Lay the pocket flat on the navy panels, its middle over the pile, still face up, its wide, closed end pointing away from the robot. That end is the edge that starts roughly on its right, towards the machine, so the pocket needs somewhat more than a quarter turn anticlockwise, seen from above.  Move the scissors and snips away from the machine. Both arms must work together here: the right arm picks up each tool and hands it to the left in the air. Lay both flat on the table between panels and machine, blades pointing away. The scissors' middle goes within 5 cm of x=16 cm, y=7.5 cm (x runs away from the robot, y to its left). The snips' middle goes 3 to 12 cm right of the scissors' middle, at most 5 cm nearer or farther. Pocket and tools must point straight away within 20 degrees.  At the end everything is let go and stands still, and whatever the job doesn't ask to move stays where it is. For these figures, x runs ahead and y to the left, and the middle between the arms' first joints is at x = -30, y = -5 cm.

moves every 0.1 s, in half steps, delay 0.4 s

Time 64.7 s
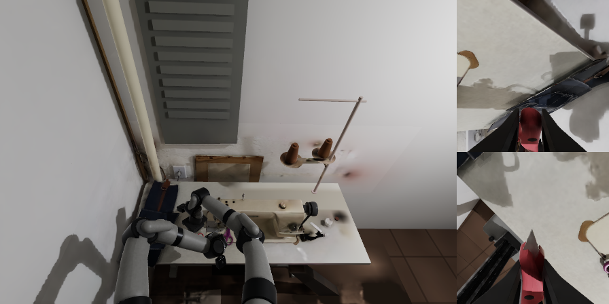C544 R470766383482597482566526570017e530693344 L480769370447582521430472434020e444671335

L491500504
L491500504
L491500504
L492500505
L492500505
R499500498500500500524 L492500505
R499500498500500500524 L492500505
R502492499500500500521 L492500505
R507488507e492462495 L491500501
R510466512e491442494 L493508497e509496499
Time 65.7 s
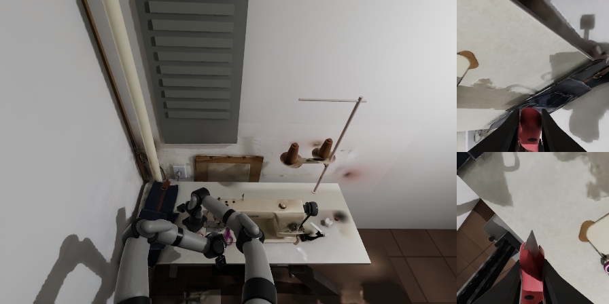C544 R470766382482597481566526570018e530693344 L480769370447582521430472434020e444671334

R513446523 L496518493e513500501
R510442522 L496540491500502500490
R515454516 L506562484499508498490
R517474511e499460491 L504574481496518493490
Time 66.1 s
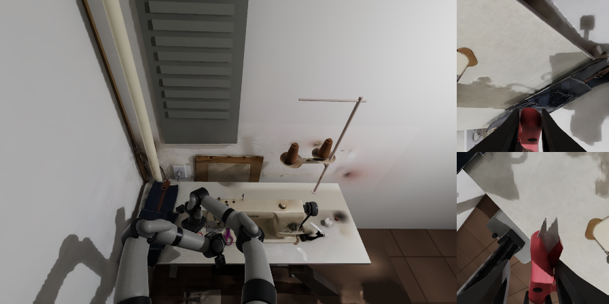C544 R470765381482596479565528570039e529690343 L479770371447582521431472433020e443671334

R516488506503498498500e498460489 L505568490497528488490
R536492496510492493500 L505544504497540481490
R551494486516488492500 L494528513496544476490
R587498469522480486500 L485518517494546476490
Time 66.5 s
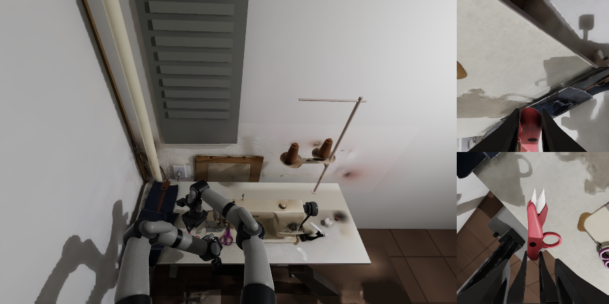C544 R471755383481596479565528570039e529682342 L476778370448582521430473434020e443674335

R607494463527474482500e589432461 L488512522495548474490
R620494460525470484500e590430451 L488514522496546476490
R618494465523466485500 L485518522497540481490
R615506475516458487500 L485524522500524488490
